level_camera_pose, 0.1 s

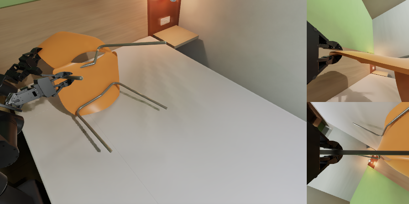R -387 501 625, 60 15 79, -28 -88 38, 14. L -744 589 1008, 29 -17 94, 3 99 17, 14. Camera 1042, 0 73 68, 100 0 0
R403625406560515579472412538014 L314647502529483594503599517014

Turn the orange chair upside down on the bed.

R402625408559513579468413538000 L310653499527483595508598516000
